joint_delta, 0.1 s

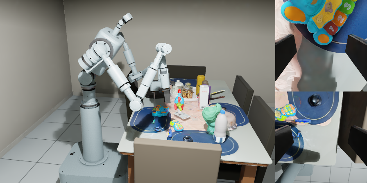R joints -17 73 -101 119 -146 140 30, 574 -409 319, 18 1 -98, -2 -100 -2, 88. L joints -145 -94 147 -104 -17 117 18, 528 125 86, 1 -1 -100, -99 -13 -1, 76. Base. Camera 518 -1768 853, -9 94 -34, 100 9 0

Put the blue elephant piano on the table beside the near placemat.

L518519500509510465511499 B500500500
